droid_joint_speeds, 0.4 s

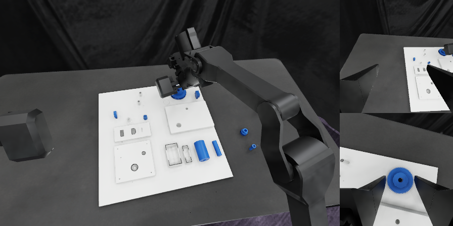R joints 15 139 122 -43 0 0, 573 -101 56, 49 13 -86, 25 -97 0, 52. L joints 0 69 74 -44 1 -1, 348 246 280, 77 -2 -64, -1 -100 2, 86. Camera 171 22 537, 51 -12 -85, -18 -98 4

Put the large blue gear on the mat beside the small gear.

[-0.01, 0.02, -0.12, 0.14, 0.00, -0.01, 0.40, 0.00, 0.00, 0.00, 0.00, 0.00, 0.00, 0.00]
